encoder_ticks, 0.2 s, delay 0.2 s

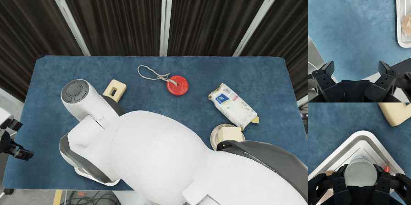R joints 39 29 8 -116 -5 145 -27, 409 196 72, -1 2 -100, 52 -85 -3, 47. L joints 17 -17 17 -162 8 145 8, 307 444 150, 0 0 -100, -44 -90 0, 85. Camera 208 -16 859, 37 3 -93, 4 -100 -1
2490,2373,2144,730,1995,3694,1746,47,2244,1858,2241,207,2140,3702,2134,85

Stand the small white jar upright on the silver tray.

2497,2401,2141,750,1968,3694,1758,7,2244,1858,2241,207,2140,3702,2134,85
